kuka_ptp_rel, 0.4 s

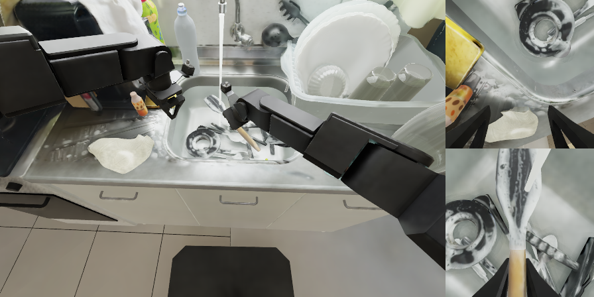R joints -44 9 64 -60 -44 -7 52, 650 6 105, 36 28 -89, 61 -79 0, 18. L joints 71 -34 -92 77 75 1 -80, 605 203 216, -5 9 -99, -70 -71 -3, 67. Torso joints 0. Base. Camera 220 25 649, 50 2 -86, 2 -100 -1

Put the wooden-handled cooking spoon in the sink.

R: PTP_REL {A1 0.97, A2 -1.88, A3 0.83, A4 6.80, A5 0.50, A6 2.16, A7 -4.81}
R: GRIP(0.0)
L: PTP_REL {A1 4.62, A2 2.27, A3 -7.66, A4 -3.44, A5 3.75, A6 -6.69, A7 0.87}
L: GRIP(67.9)
